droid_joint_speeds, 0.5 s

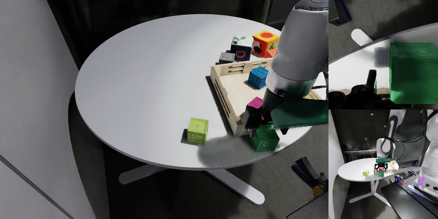R joints 7 18 13 -152 -20 169 63, 372 174 51, 0 0 -100, 38 92 0, 83. Camera 142 548 547, 65 -24 -72, -42 -90 -8

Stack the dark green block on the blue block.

[0.10, 0.13, -0.11, 0.05, -0.07, 0.08, 0.04, 0.52]
